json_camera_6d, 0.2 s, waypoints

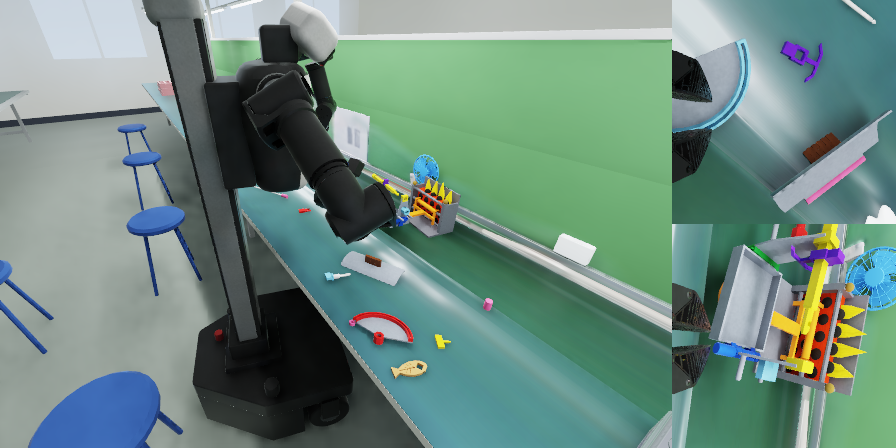R 154 -34 1083, 71 23 67, 59 32 -74, 10. L -180 -304 1611, -41 62 67, 24 -63 73, 22. Camera 647, 0 -86 -51
{"right": {"position": [0.154, -0.034, 1.083], "rotation": [0.386, -0.918, -0.092, 0.592, 0.323, -0.739], "gripper": 0.010}, "left": {"position": [-0.180, -0.304, 1.611], "rotation": [-0.880, -0.463, -0.107, 0.244, -0.633, 0.734], "gripper": 0.022}}

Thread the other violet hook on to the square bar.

{"right": {"position": [0.154, -0.034, 1.083], "rotation": [0.386, -0.918, -0.092, 0.591, 0.322, -0.740], "gripper": 0.011}, "left": {"position": [-0.218, -0.299, 1.613], "rotation": [-0.765, -0.621, -0.171, 0.343, -0.617, 0.708], "gripper": 0.022}}
